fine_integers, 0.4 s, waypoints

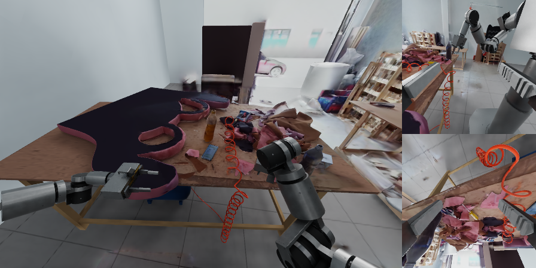R 489 -320 173, 34 -16 -92, 43 90 0, 78. L 406 193 256, -7 -100 0, -99 7 10, 78. Base. Camera 74 0 716, 82 0 -58, -1 -100 0
48899,-32032,17324,6153,26881,-1185,7773,40564,19276,25627,11988,-11714,10855,7754,0,0,0

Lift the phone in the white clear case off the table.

48854,-32014,17344,6205,26856,-1146,7765,40557,19250,25725,11984,-11725,10902,7764,1801,844,6
